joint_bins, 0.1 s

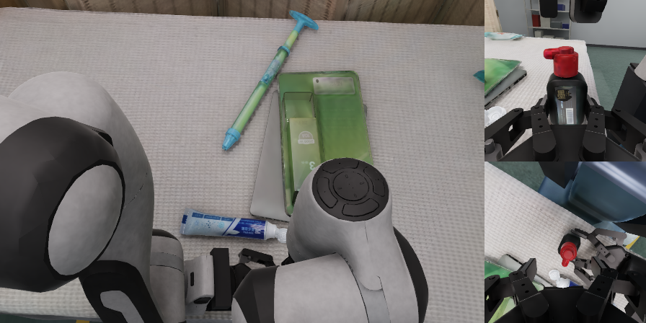R joints 7 -30 34 -167 25 138 119, 261 -60 146, -1 -1 -100, -56 83 0, 74. L joints -3 25 -14 -162 -117 110 141, 248 -44 38, 14 -94 -30, -99 -16 5, 45. Camera 103 26 840, 44 4 -90, 9 -100 0

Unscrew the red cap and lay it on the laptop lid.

128 131 128 128 127 131 128 222 128 128 128 128 127 128 128 15
